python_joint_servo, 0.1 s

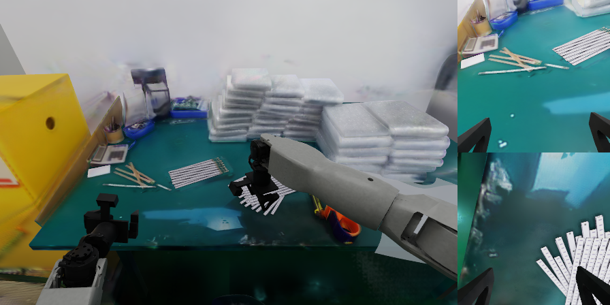R joints -66 -23 73 70 23 -22 89, 686 -45 116, -1 0 -100, 93 38 -1, 75. L joints -7 16 11 -114 7 37 6, 599 379 156, 95 6 -32, 1 -99 -15, 89. Torso joints -345. Base. Camera 153 59 692, 82 0 -58, 0 -100 0
right.servo_j([-1.153, -0.407, 1.276, 1.225, 0.404, -0.376, 1.553])
right.gripper.move(0.075)
left.servo_j([-0.124, 0.288, 0.190, -1.989, 0.124, 0.648, 0.110])
left.gripper.move(0.089)
torso.move(-0.345)
base.move(0.000, 0.000, 0.000)

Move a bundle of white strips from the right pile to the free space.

base.move(0.009, 0.000, 0.000)
